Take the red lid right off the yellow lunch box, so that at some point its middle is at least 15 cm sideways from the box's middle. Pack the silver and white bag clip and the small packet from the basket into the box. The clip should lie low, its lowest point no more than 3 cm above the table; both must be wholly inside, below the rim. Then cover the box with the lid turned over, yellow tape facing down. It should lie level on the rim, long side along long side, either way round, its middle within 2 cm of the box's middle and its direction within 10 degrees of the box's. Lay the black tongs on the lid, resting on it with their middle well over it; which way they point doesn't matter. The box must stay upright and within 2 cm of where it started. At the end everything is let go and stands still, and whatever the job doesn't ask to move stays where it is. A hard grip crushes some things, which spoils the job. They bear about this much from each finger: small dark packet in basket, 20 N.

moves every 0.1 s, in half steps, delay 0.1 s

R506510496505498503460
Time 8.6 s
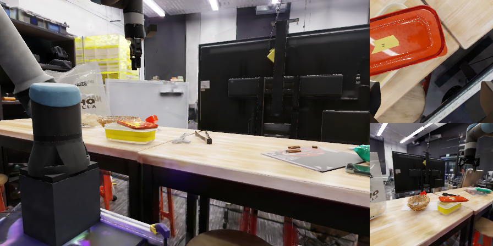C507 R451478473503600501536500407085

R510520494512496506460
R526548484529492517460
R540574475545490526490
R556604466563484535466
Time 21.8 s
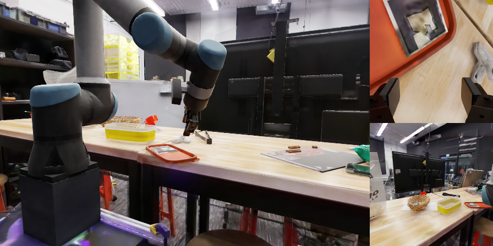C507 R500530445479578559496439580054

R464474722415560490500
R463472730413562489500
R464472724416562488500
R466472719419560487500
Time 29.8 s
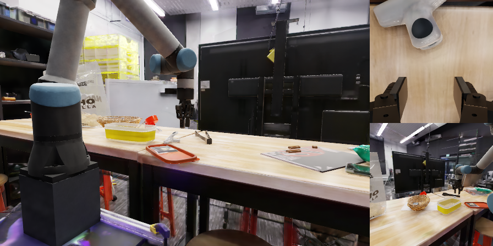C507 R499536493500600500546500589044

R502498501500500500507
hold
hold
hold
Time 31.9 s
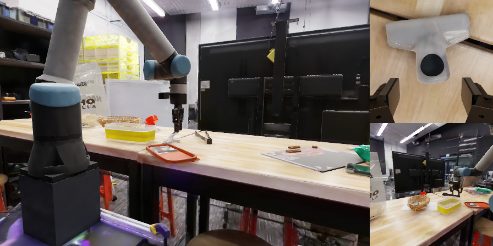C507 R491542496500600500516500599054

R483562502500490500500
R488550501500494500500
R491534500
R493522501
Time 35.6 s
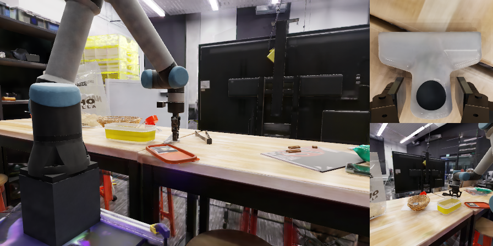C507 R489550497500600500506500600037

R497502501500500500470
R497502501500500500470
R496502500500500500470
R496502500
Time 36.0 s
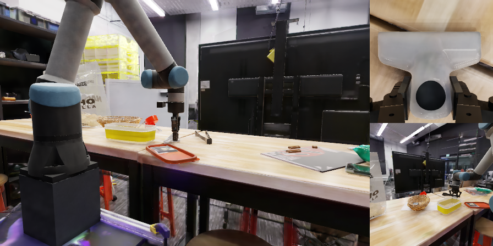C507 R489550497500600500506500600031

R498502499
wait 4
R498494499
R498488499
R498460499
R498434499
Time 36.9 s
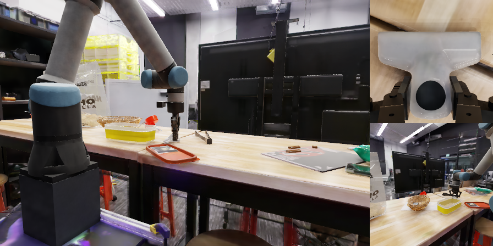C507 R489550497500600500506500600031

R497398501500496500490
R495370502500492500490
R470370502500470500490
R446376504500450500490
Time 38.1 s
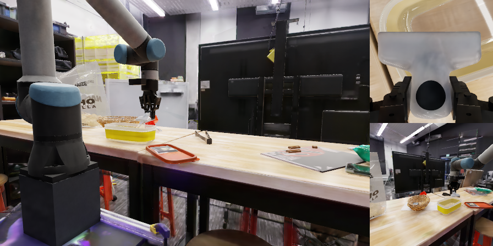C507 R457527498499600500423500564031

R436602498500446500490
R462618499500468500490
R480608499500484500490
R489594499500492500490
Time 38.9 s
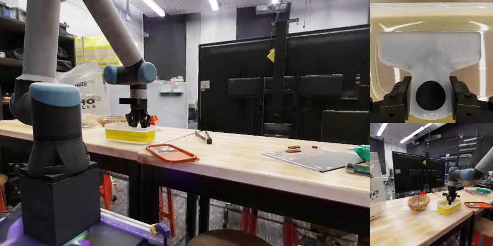C507 R447547498500600500408500539031

R498510499
R500506500
hold
hold
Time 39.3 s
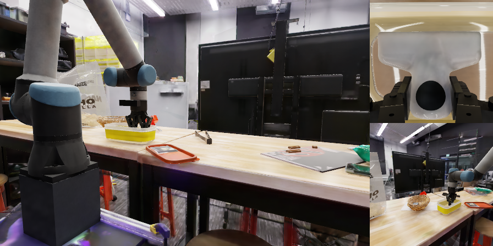C507 R447549498500600500408500538031

hold
hold
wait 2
R500498500500500500526
R500498500500500500526
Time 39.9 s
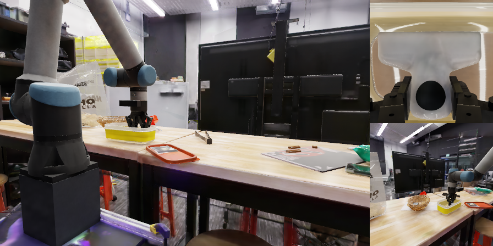C507 R447549498499600500408500538031

R500498500500500500526
R500498500500500500526
R500498500500500500525
R500498500500500500510
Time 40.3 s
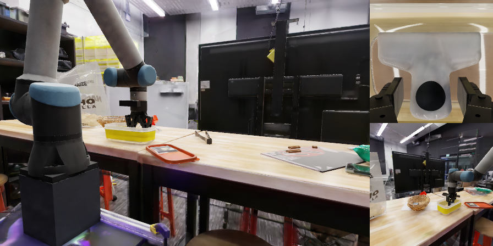C507 R447549498499600499408500538052

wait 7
R502498501
R502496501
R500476500
R500458500
R498426504
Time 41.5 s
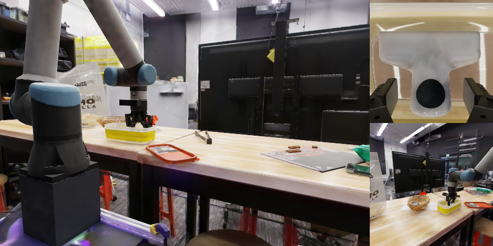C507 R447548498499600500408500538057

R495400506500496500500
R478388529500486500500
R461382550500476500500
R434392585500460500500
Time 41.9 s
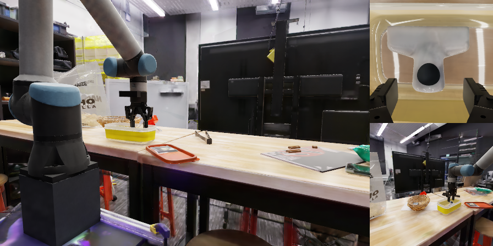C507 R447538500499600500407500536057

R413404613500446500500
R395418639500434500500
R381430657500426500500
R371450668500422500500
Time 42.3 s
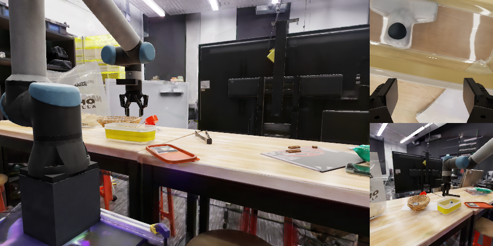C507 R438525512500600500401500517057

R366464674500420500500
R361482678500420500500
R360496680500418500500
R367518672500426500500
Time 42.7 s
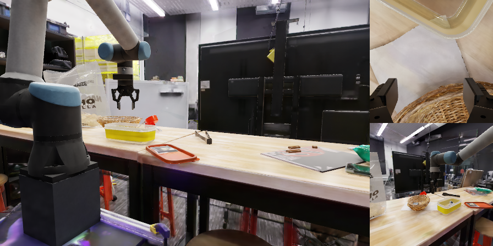C507 R423519533500600500401500484057

R372534661498432499500
R393554634497448501500
R412570610497462501500
R436568577497476501500
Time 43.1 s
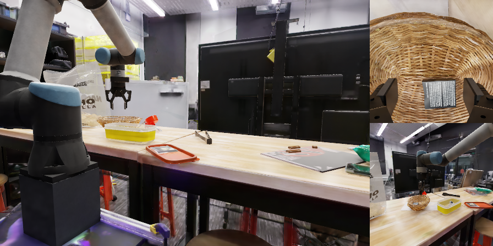C507 R408522553500600500410500457057

R455564553500486500500
R472548533500494500500
R484534519
R491522509
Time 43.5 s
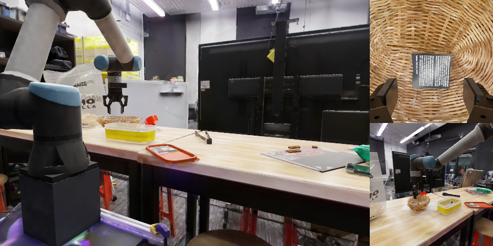C507 R402528560500600500413500450057

R495514504
R497510501
R498508499
R500506500
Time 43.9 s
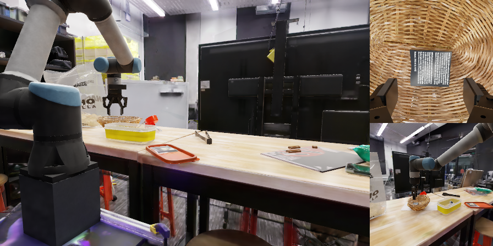C507 R401530561500600500413500450057

hold
hold
hold
hold
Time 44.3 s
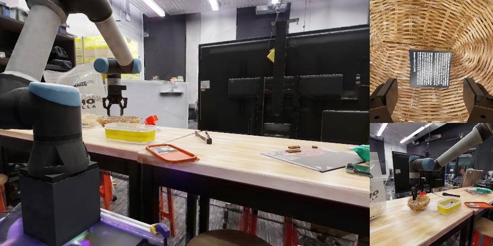C507 R401531561500600500413500450057

hold
R502506496
R503514495500502500500
R506532492500506500500
R507550490500508500500
R507564490498508499500
R506572492498506499500
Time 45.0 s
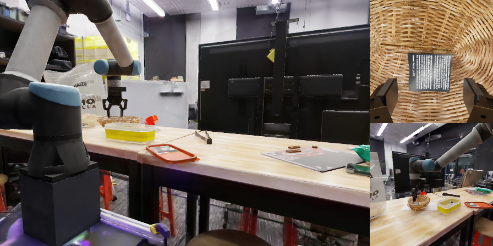C507 R401534561500600500413500451057

R505562494
R505550496
R505534496
R505522496
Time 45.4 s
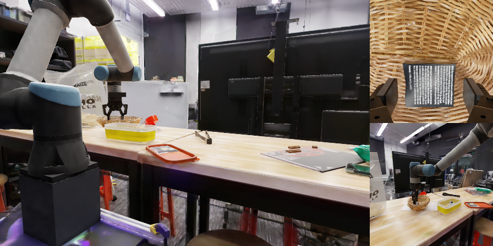C507 R401541560500600500412500453057

R505512496
R504508497
R504506497
R504504497
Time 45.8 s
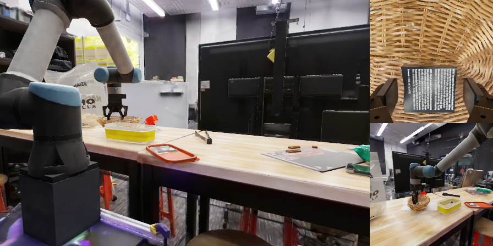C507 R401542560500600500412500453057

R504502497
hold
hold
hold
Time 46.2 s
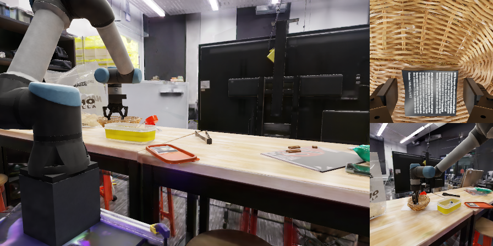C507 R402543560500600499412500453057

hold
hold
R499498502502500501488
R499498502502500501488
R499498502502500501488
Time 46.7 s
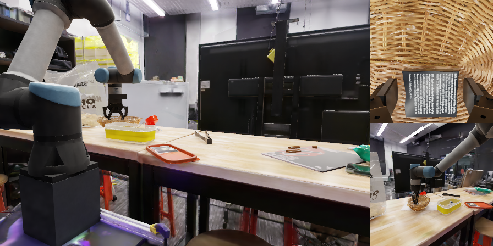C507 R402543560500600499411500453057

hold
R500498500500500500495
hold
hold
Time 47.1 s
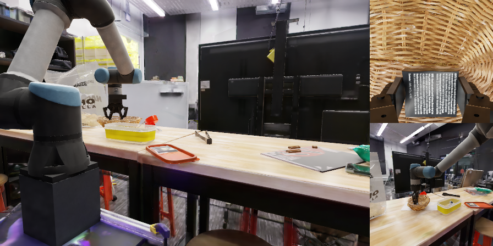C507 R402543560500600500411500454045

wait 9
R499496502
R499492502
R498478499
R499464497
R502438492
R506418488
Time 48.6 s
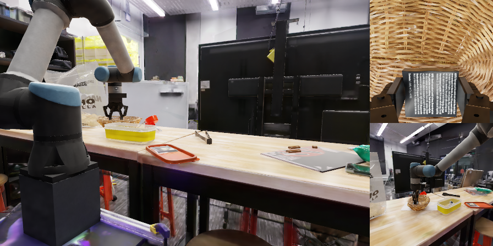C507 R402541560500600500411500454045

R508406484
R512398481
R511414483
R510430485
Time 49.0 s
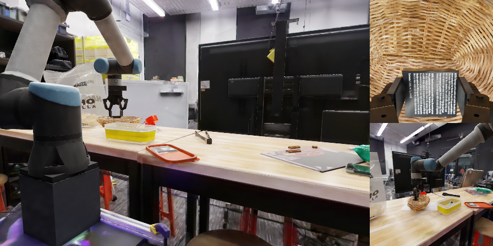C507 R403530558500600500411500453045

R507454490
R504472493
R502486496
R501492498
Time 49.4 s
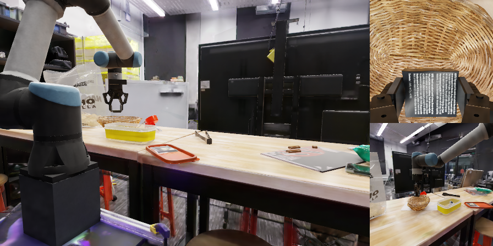C507 R403524557500600500412500453045

hold
hold
hold
hold
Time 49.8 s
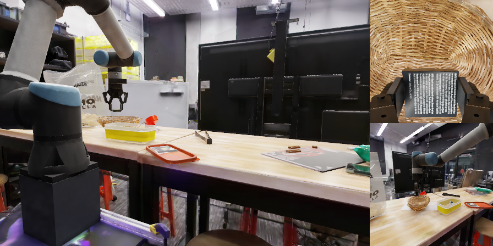C507 R404523557500600500411500453045

hold
R506500488
R511498474
R527496439500506500500
R540494408500512500500
R553496374499530502500
R563498350499546502500
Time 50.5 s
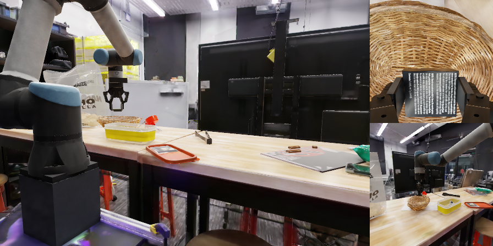C507 R406522551500600500410500455045

R570502333499572502500
R574508325500592500500
R574512320500606500500
R574518320500614500500
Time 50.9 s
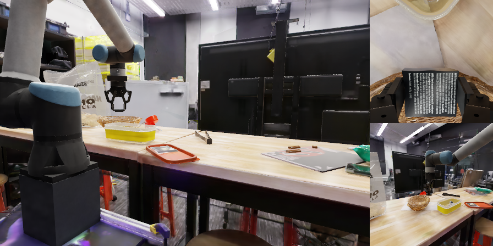C507 R415521532500600500402500480045

R566538336500604500500
R560558353500592500500
R544592388500566500500
R531618417500546500500
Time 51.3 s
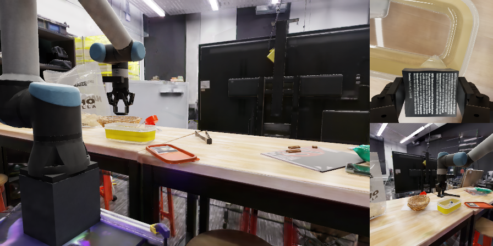C507 R424525513500600500403500523045

R518628447499526502500
R508630466499514502500
R504614479497506501500
R500598487
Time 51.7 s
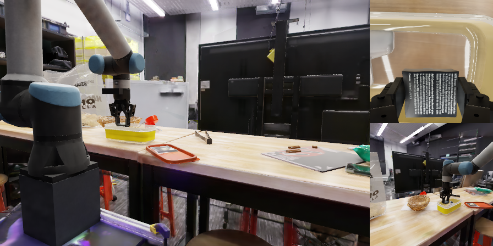C507 R427538505500600501407500537045

R498574490
R497556492
R496538494
R496524494
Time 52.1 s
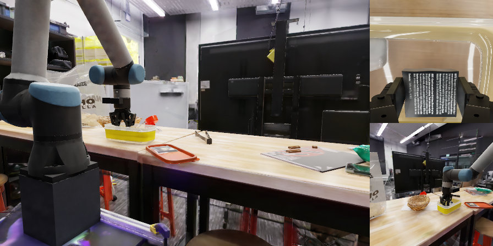C507 R427547505500600500407500538045

R496516494
R496512494
R496510494
R496508494
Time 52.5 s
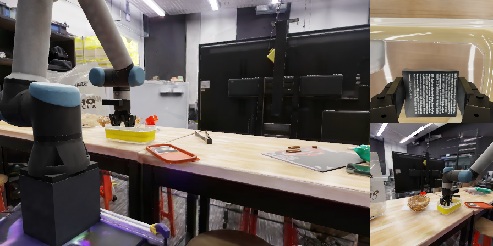C507 R427549504500600500407500538045

R497508496
R497506496
R498504499
hold
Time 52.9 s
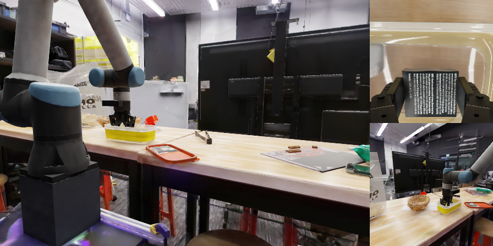C507 R427550504500600500407500538045

hold
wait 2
R500498500502500501507
R500498500502500501507
R500498500502500501507
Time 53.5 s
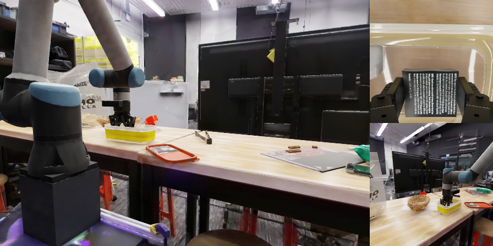C507 R427550504499600499407500538045

R502498501500500500507
hold
hold
hold
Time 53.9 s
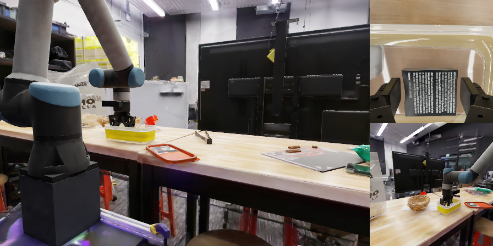C507 R427550504499600499407499538052

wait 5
R500496500
R498494499
R498474499
R498454499
R501424498
R503398495
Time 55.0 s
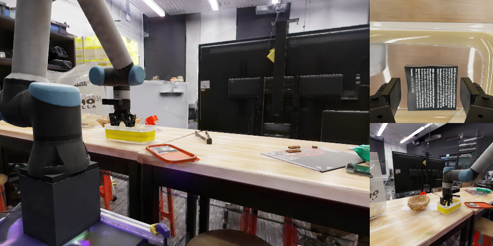C507 R427547504499600499407500538052

R519380476
R533370458
R560382423504504505500
R584400393509508509500
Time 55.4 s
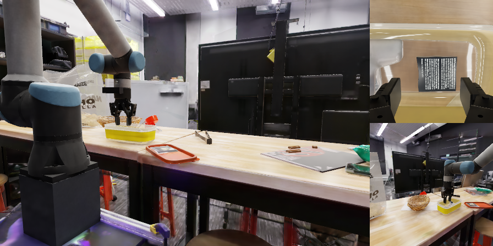C507 R429534502499600499407500538052

R605434365516514517500
R618464345521520524500
R626492333527526530500
R629510328532532534500
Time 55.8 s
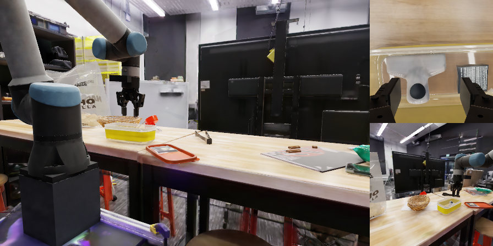C507 R442524487494600505410492542052

R632522325534534538500
R632526325538536540500
R632528325538536540500
R632528325540536541500
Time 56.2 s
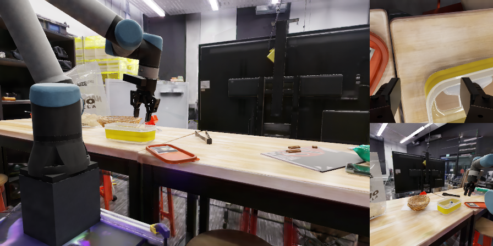C507 R459525466480596519419473552052

R633528323540536541500
R635528324540538541500
R637526325540538541500
R636526327538536540500
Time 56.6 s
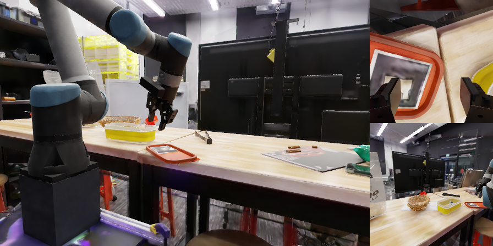C507 R475528445469587537434452557052

R636526327538536540500
R639526326538536540500
R632526334536534539500
R625526344535532536500
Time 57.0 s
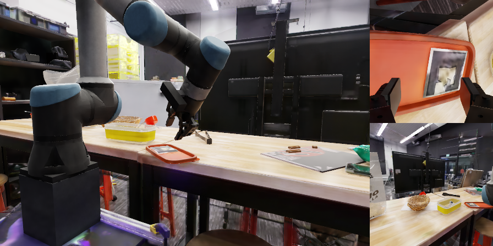C507 R492531424462574555452433557052

R601522374527526530500
R578520401522520523500
R551514436514514516500
R529510461509508509500
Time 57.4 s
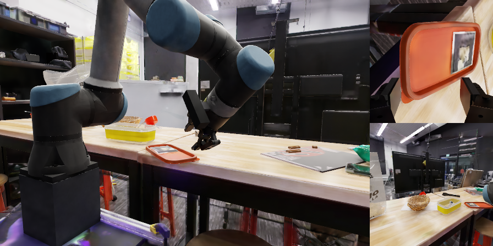C507 R505533408460562568468422553052

R515508480506506505500
R506506492
R504504497
R502504501
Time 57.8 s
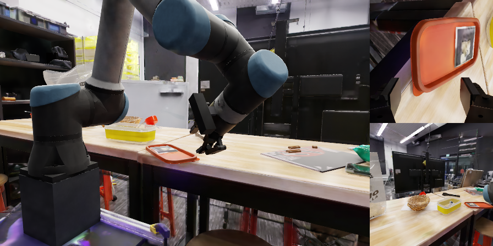C507 R507534404461559570471419552052

hold
hold
hold
hold
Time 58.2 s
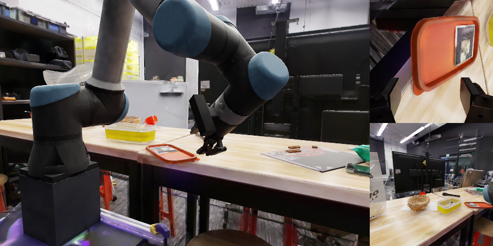C507 R508534404461558571472419551052

hold
hold
R498506504505498503488
R496514507510498507488
R492534516528498516488
